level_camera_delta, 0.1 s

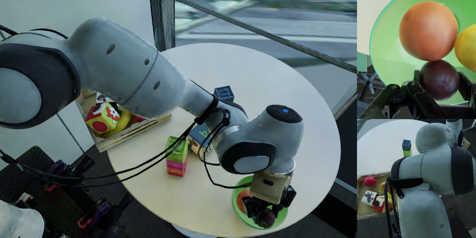R 241 691 167, 8 94 -33, 97 0 24, 54. Camera 758, 0 81 59, 100 0 0

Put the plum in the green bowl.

R501504500500501500513
